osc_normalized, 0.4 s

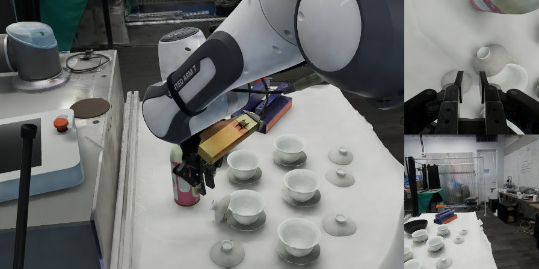R 469 256 125, 4 -10 -99, 74 -66 9, 19. Camera -253 203 732, 83 6 -55, 5 -100 -4

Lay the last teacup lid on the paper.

[0.062, 0.000, -0.150, -0.347, -0.213, 0.180, -0.12]
